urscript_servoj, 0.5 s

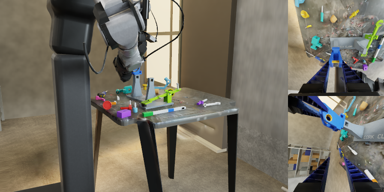R joints -17 -47 64 -113 -92 13 -92, 190 70 145, 21 91 -36, 30 -40 -86, 45. L joints -69 55 -63 -113 78 88 5, 312 134 202, 0 0 -100, 20 -98 0, 36. Camera -218 -1180 325, 39 90 -22, 92 -40 0
servoj([-0.2903, -0.8260, 1.1128, -1.9739, -1.6007, 0.2328, -1.6125]) # right
rq_move(144) # right
servoj([-1.1987, 0.9676, -1.0947, -1.9703, 1.3638, 1.5378, 0.0942]) # left
rq_move(166) # left

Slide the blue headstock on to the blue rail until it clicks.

servoj([-1.2072, 0.9603, -1.0923, -1.9237, 1.3714, 1.5371, 0.1319]) # left
rq_move(255) # left
